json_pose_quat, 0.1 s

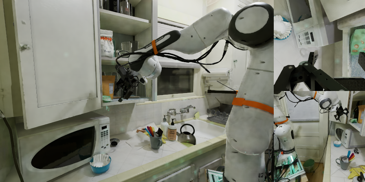R 601 -142 408, 64 3 -77, 68 -49 55, 81. Camera 170 557 519, 39 -92 -9, -92 -39 0
{"arm": {"position": [0.601, -0.142, 0.408], "rotation": [0.160, 0.809, 0.478, 0.303], "gripper": 0.081}}

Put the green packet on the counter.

{"arm": {"position": [0.619, -0.170, 0.446], "rotation": [0.128, 0.857, 0.332, 0.374], "gripper": 0.080}}
